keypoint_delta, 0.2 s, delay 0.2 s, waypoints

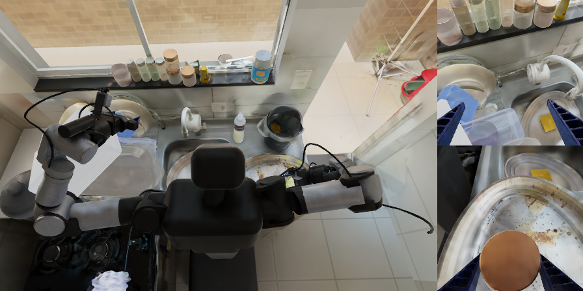R 276 1088 369, -84 54 -2, -2 1 100, 64. L -373 697 516, 18 57 80, 97 2 -23, 103. Camera 1296, -2 88 48, 100 2 0

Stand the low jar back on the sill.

R500482501498498513498497488
